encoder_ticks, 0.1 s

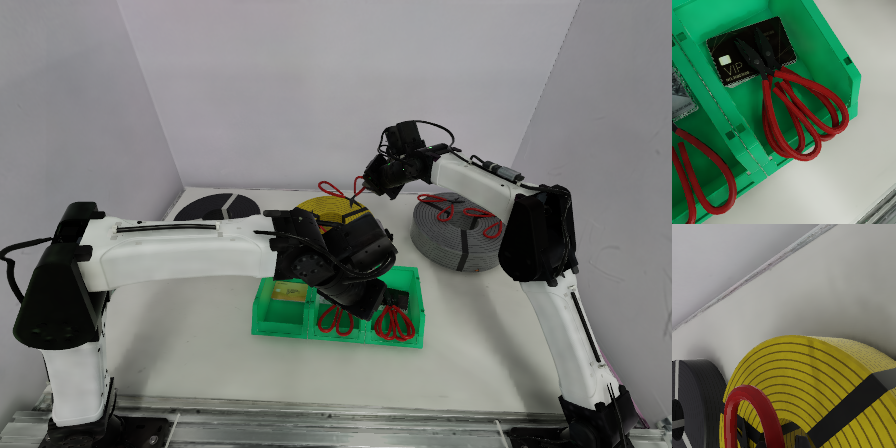R joints 30 137 130 -34 -6 58, 553 -66 186, 61 47 -64, -18 -71 -68, 8. L joints -71 111 99 -49 -11 -34, 184 -46 174, 33 -39 -86, -59 -79 14, 17. Camera -170 7 662, 76 1 -65, 2 -100 1
2389,3602,3529,1660,1981,2705,8,1236,3309,3171,1492,1927,1656,17

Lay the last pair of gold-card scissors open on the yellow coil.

2386,3654,3505,1698,2021,2735,0,1203,3410,3301,1367,1867,1483,16
